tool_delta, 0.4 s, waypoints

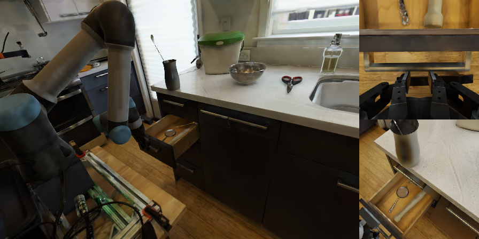R -271 590 754, 7 99 8, 75 0 -66, 31. Camera 367, -7 51 86, 99 14 0

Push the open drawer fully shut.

R537498506501510500500
